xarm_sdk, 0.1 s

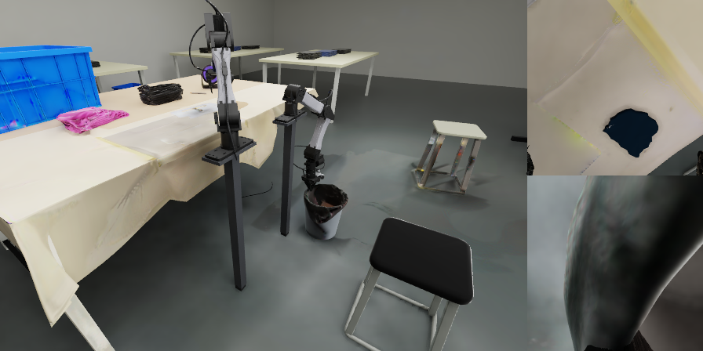R -68 -423 253, -10 3 -99, -95 29 11, 4. L 310 -83 878, 9 -5 -99, -67 -74 -2, 79. Camera -564 879 1143, 47 -73 -50, -84 -54 0
right.set_servo_cartesian([-67.8, -422.9, 253.0, 173.8, 0.2, -107.2])
right.set_gripper_position(35)
left.set_servo_cartesian([310.2, -82.8, 878.1, -178.8, -5.9, -42.2])
left.set_gripper_position(719)

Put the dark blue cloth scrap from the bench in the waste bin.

right.set_servo_cartesian([-61.6, -423.9, 253.0, 175.6, 0.1, -107.2])
right.set_gripper_position(0)
left.set_servo_cartesian([280.1, -66.5, 880.1, -180.1, 0.1, -46.6])
left.set_gripper_position(721)
